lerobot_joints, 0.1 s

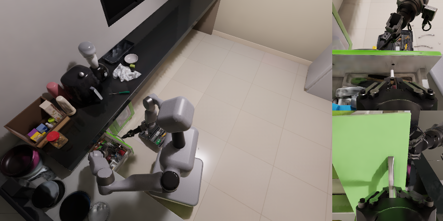R joints -171 -62 50 71 14 -3 81, 529 -124 -200, 73 68 -1, 0 0 100, 12. L joints 151 75 -75 -59 -67 -11 49, 522 -31 -193, -17 -59 -79, -96 28 0, 10. Camera -15 353 1253, 13 -51 -85, -97 -24 0
{"right_j1.pos": -171.5, "right_j2.pos": -61.7, "right_j3.pos": 49.9, "right_j4.pos": 71.2, "right_j5.pos": 14.0, "right_j6.pos": -3.1, "right_j7.pos": 81.5, "right_grip.pos": 13, "left_j1.pos": 150.6, "left_j2.pos": 74.6, "left_j3.pos": -75.1, "left_j4.pos": -59.4, "left_j5.pos": -67.4, "left_j6.pos": -11.1, "left_j7.pos": 49.3, "left_grip.pos": 11}

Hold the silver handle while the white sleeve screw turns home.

{"right_j1.pos": -171.5, "right_j2.pos": -61.7, "right_j3.pos": 49.9, "right_j4.pos": 71.2, "right_j5.pos": 14.0, "right_j6.pos": -3.1, "right_j7.pos": 81.5, "right_grip.pos": 0, "left_j1.pos": 151.0, "left_j2.pos": 75.3, "left_j3.pos": -75.2, "left_j4.pos": -59.6, "left_j5.pos": -67.4, "left_j6.pos": -10.7, "left_j7.pos": 48.5, "left_grip.pos": 0}
